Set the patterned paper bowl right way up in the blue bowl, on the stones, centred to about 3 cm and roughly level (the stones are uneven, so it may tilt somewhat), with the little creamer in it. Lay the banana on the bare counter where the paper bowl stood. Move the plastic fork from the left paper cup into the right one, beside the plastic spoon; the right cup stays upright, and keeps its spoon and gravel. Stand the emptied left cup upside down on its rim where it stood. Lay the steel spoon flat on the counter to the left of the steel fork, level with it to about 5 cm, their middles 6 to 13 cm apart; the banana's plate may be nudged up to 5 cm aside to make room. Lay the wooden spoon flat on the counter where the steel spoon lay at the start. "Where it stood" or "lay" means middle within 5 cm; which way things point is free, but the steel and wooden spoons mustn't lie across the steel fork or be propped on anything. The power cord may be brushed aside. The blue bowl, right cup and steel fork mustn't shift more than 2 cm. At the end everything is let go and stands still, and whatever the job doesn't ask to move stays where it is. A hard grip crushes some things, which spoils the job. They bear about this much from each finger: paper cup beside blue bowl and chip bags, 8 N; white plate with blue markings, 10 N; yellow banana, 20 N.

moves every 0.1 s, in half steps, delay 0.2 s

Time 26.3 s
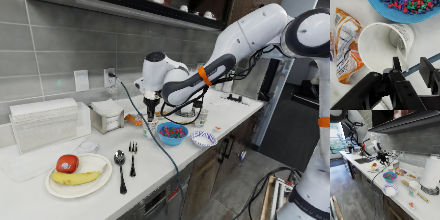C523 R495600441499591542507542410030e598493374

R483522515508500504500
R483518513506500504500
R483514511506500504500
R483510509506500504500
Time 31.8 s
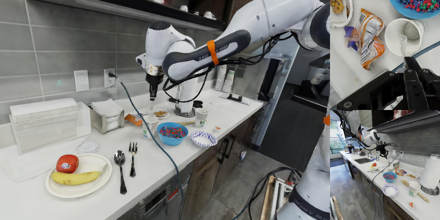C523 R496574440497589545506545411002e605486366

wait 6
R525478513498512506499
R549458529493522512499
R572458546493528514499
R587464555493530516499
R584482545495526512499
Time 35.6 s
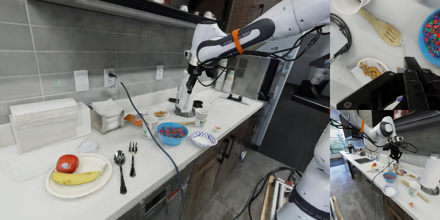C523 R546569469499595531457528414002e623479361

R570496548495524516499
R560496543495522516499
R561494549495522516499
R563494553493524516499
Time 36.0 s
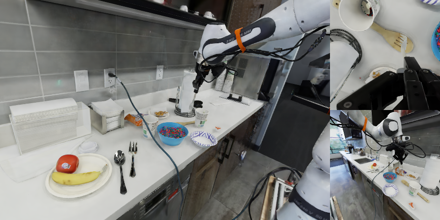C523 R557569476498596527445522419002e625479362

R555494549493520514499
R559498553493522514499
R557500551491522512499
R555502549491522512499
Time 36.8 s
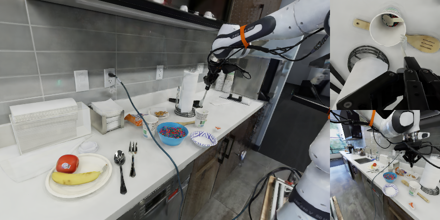C523 R573568489494597524428512432002e626480367

R525502525494510506499
R523502521496508506499
R519502519496508506499
R517504517496508506499
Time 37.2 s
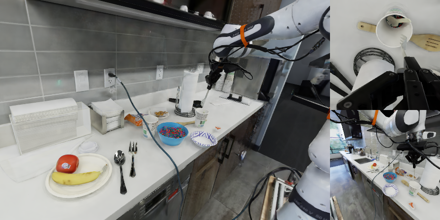C523 R577567492494597522425510435002e626481369

R517504517496508506499
R517504517496506506499
R513504513496506504499
R508504508496504504499
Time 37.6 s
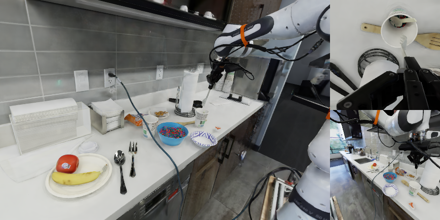C523 R579567494493597521423508437002e626481370

R504504506
R502504504
R502504504
R504504502
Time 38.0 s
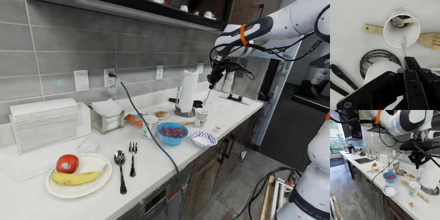C523 R580567495493598521422508438002e626482371

R504502502
R504502502
hold
hold
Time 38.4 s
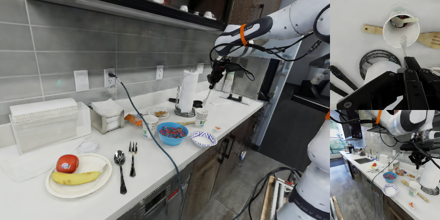C523 R580568495492598520421506439002e626482371

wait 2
R502520504
R504538508
R505558512
R505568516
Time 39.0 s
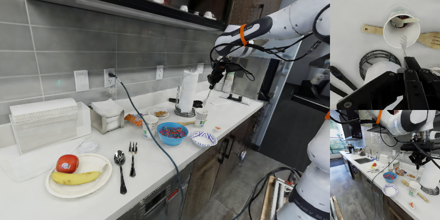C523 R580570495492598519422505438002e625482373

R505572514
R503574510
R502572504
R502566500
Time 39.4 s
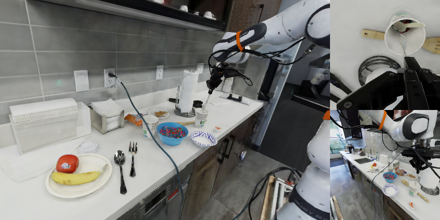C523 R581579497493598518422505438002e624484376

R502548498
R502540494
R503532490
R505528488
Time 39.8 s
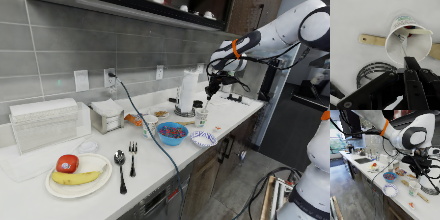C523 R581587498493598517422505438002e623485379

R503526488
R503522490
R503522490
R503522490
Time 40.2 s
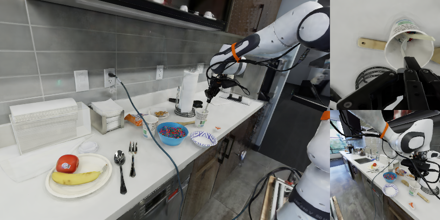C523 R582591497493598518421505438002e622486379

R503522490
R501518490
R500512492
R500506494
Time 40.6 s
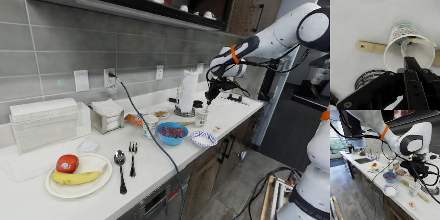C523 R582594496493598518421505438002e622486380

R498504496504500502525
R498502496504500502525
R498502494502500502521
R500500494502500502512
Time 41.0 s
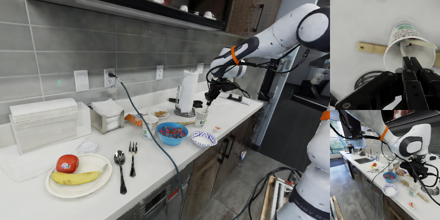C523 R582595496492598518421505438014e622486380

R500498494
R500496494
R500494494
R500494496
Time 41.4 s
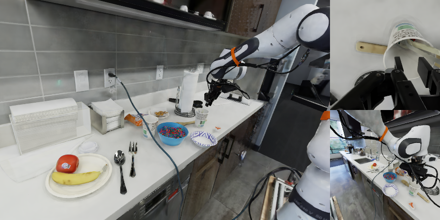C523 R582595496492598519421505439026e622486379

R498496498
hold
hold
hold
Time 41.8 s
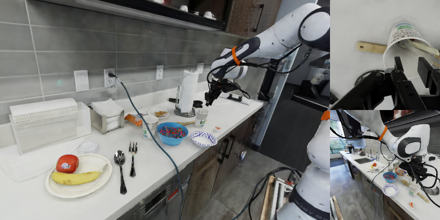C523 R582594495491598519421505438026e623485378

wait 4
R485480485500492504500
R468460470498486508500
R444466457499478514500
R431478446497474518500
R441492451497476514500
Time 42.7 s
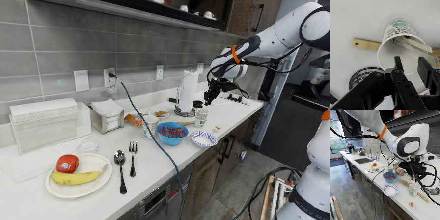C523 R577592493487597519425502434026e623484377

R439506451499474514500
R434512452501474516500
R442510461503478516500
R438510461505476516540
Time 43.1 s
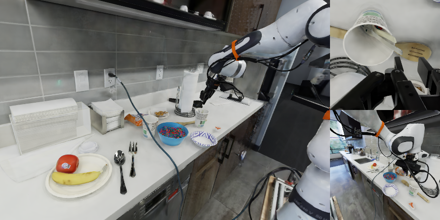C523 R565592485474596514436494424026e623483374

R434510460507474518540
R442508465507478516540
R438508463507478518540
R434510462509476519540
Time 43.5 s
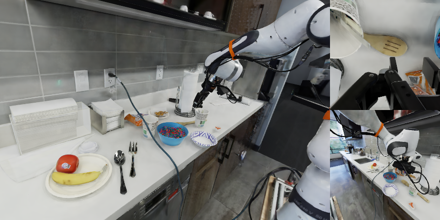C523 R556594479465593512445490417047e622483374

R442508467509478517533
R438510467511478517524
R432512464511476519516
R439512471509480517507
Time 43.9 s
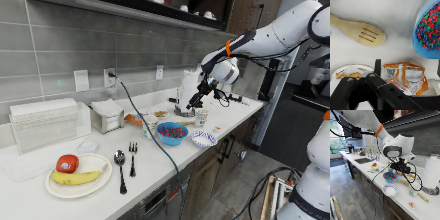C523 R546595473454589509456487411081e621483373

R435516471511480517500
R429518470513478519500
R437518475511480517500
R431520472513480517500
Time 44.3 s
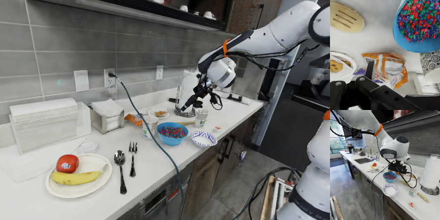C523 R534596466443582507470487406088e619484373

R427520472513480519500
R435518479513482517500
R431518476513482519500
R433516478513482519500
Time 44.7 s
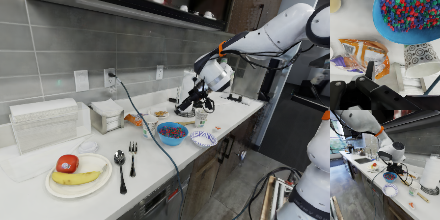C523 R524599459435576505481490402088e617485375

R433514482513482519500
R448510495511488513500
R454508502509490511500
R458506504509492511500
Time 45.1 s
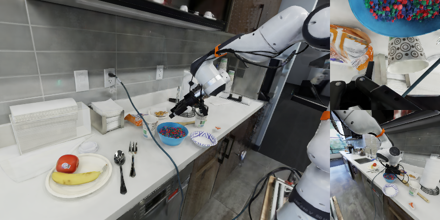C523 R517600454429570503489493401088e615486376

R458504504509494511500
R460504504507494510500
R464504506506494508500
R468504508506496506500
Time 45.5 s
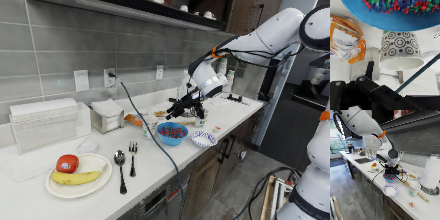C523 R513601452426567502494497400088e614487378

R470504508506496506500
R470504506506496506500
R470504506504496506500
R476504509504498506500
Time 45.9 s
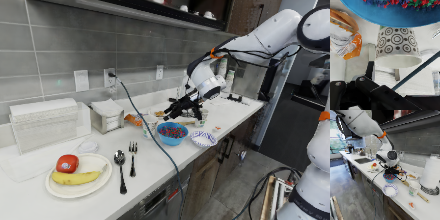C523 R510602451424565502497499400088e613488379

R479502511
R483502513
R485500513
R485498513
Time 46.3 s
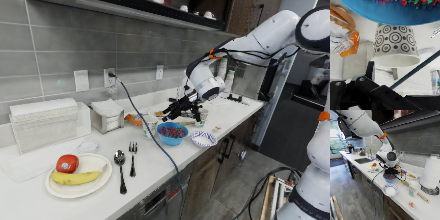C523 R509602450423563502497500400088e613488379

R487500511
R491502510
R496502506
hold
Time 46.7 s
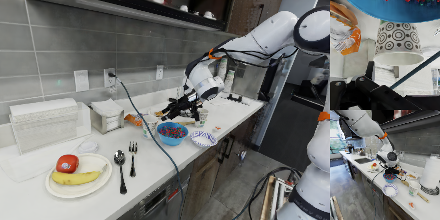C523 R507602452422563502497500400088e612489380

hold
hold
hold
hold
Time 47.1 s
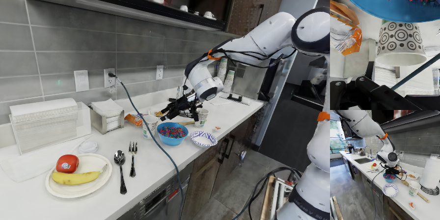C523 R507602452422563502497500400088e611490382

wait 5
R490520501
R478542505
R466562506
R453578510
R449578511
R447572513
R445560513
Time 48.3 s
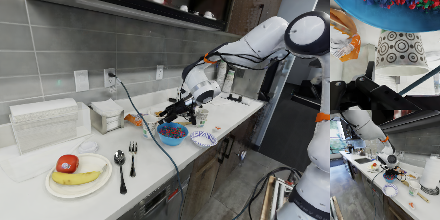C523 R502611452422563502497500400088e608494386

R445552513
R449544509
R454540508
R468530506
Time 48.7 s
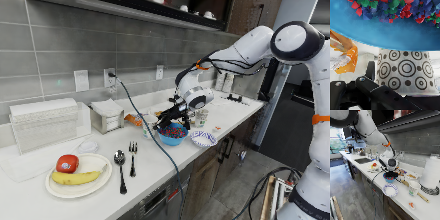C523 R497617452422563502498500400088e604499391

R480520507
R488514507500500500490
R492508508500500500490
R494508508500500500493
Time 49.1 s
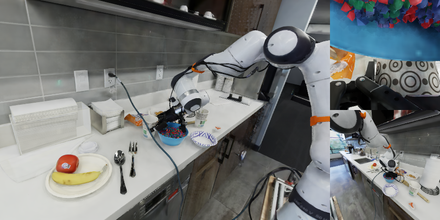C523 R494620452422563502498500400086e601502393

R494508506
R496508504
R496508502
R498506500
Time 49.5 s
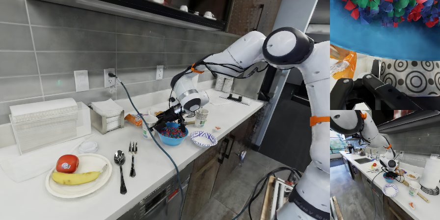C523 R493621453422563502497500400078e601503393

hold
hold
hold
R502450500
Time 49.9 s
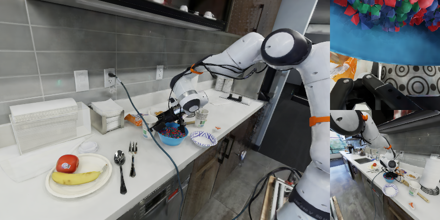C523 R493621453422563502497500400078e601503393

R502402498
R502356498
R506326492
R513366483
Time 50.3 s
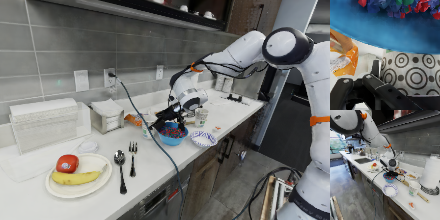C523 R491614455422563503498502400078e602501391

R521420473494500498500
R528472469492500498500
R527502473490500497500
R525508479490500497500
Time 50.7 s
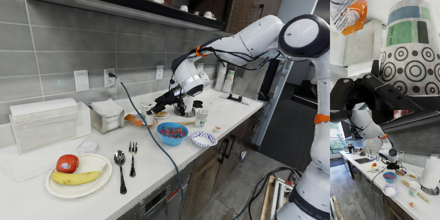C523 R490596456422562505497504400078e605494384

R519504481490500497500
R515496485492498500500
R509490488
R504488492
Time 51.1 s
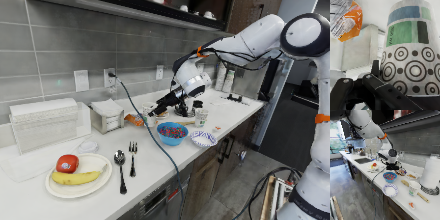C523 R492599454422563503497500400078e606493383

R502492496
hold
hold
R498504502
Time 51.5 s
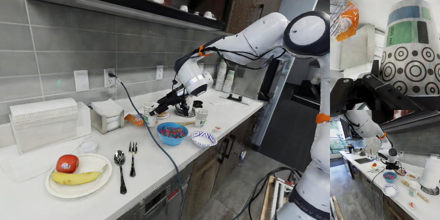C523 R493597453422563502498499400078e607492382

R498504504
R498504504
R496504504
R496504504
R496504502
R496504502
R496504502
R496502504
R496500504
R496500504
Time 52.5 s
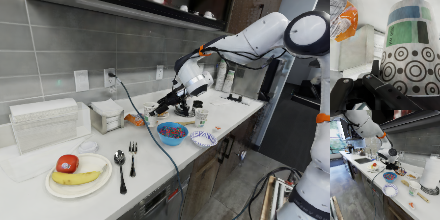C523 R493597452422563501498499400078e607492382

R496498504
R496498504
R496498504
hold
hold
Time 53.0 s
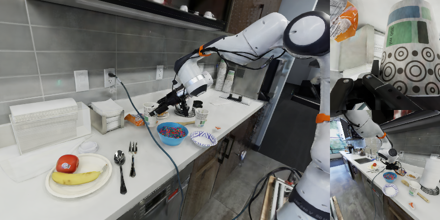C523 R493597453422563501498499400078e607492382

hold
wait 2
R502462500494512492500
R502424500489524483500
R504390496483536477500
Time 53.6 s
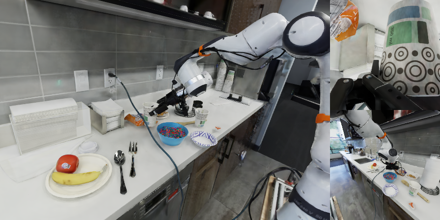C523 R492596453423564501496498400078e607491381

R505366490481544477500
R511374473481550477500
R520396461481552477500
R529440439483556477500
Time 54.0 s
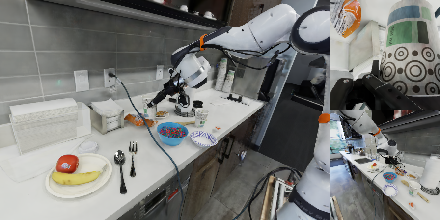C523 R490581453431572507481491402078e608488375

R532472426483556477500
R535506412487554481500
R533524406489552485500
R532528418491544489500
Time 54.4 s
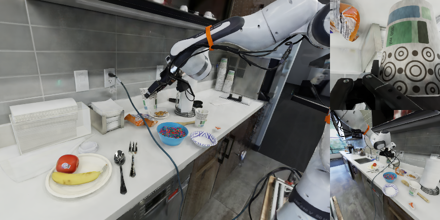C523 R490574445444581516457488411078e611484366

R532532418492542492500
R532530420494540492500
R532526428496538494500
R528528419496538496500
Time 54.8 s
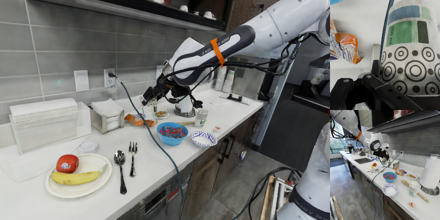C523 R492580432455586523439489421078e612482361

R527528415496540498500
R526526421496538498500
R526530417496538496500
R528530417498540494500
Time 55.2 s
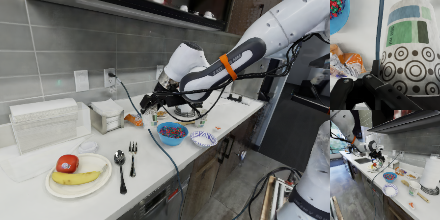C523 R493586421462588529426491433078e613482359

R528526425498538494500
R526526419500538496500
R525528415500540496500
R524528421500538496500
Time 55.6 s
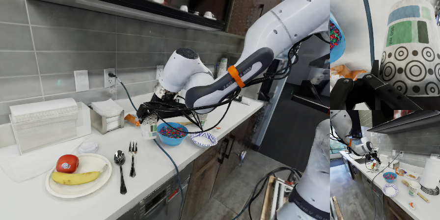C523 R494591410471589535416494446078e612481357

R522530417502538496500
R520534417502540496500
R516534425504536498500
R512538421504538498500
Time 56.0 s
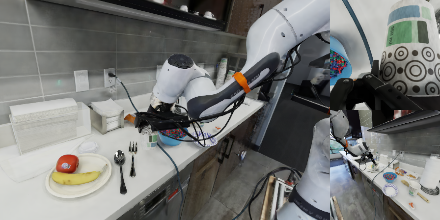C523 R497596398480589540407497462078e610482354

R510540420506538498500
R506536428506536498500
R502548432498536498500
R501560440490536495500
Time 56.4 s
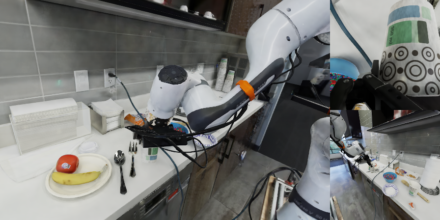C523 R499602386489589545402499479078e607483352

R499570474472526495500
R498574500458518494500
R495562526448510495500
R490548540444504499500
